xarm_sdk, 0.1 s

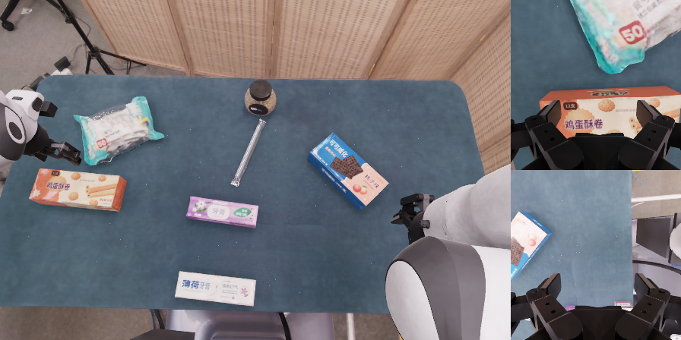R 324 -250 300, -3 3 -100, -100 2 3, 85. L 497 519 113, -1 -1 -100, -4 -100 1, 85. Camera 241 -5 842, 35 3 -94, 9 -100 0
right.set_servo_cartesian([324.5, -250.1, 300.2, 178.5, 1.4, -91.2])
right.set_gripper_position(849)
left.set_servo_cartesian([497.2, 519.3, 112.5, 179.4, 0.7, -2.6])
left.set_gripper_position(850)

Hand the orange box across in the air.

left.set_servo_cartesian([501.7, 522.6, 100.5, 179.9, 0.3, 0.0])
